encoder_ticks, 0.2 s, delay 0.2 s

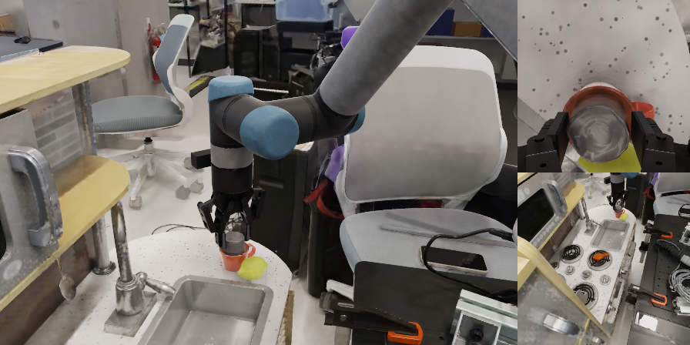R joints -225 -35 85 -140 -90 -3, 587 -400 67, 0 1 -100, -67 -74 -1, 43. Camera 348 299 527, 24 -88 -40, -97 -26 0
-516,1651,3020,450,1026,2013,43

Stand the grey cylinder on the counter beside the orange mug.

-515,1647,3017,456,1026,2015,34
